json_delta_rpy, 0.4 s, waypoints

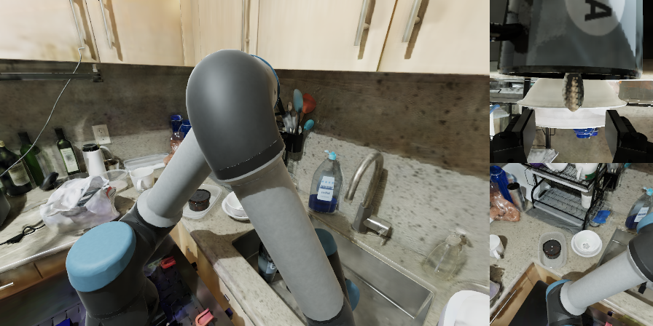R 444 -85 44, 25 93 -26, -97 26 0, 50. Camera 3 -397 579, 63 66 -42, 73 -68 3

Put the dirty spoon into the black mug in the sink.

{"arm": {"position": {"x": -0.8, "y": -4.9, "z": 26.6}, "rotation": {"roll": -0.1, "pitch": 0.0, "yaw": 0.0}}}
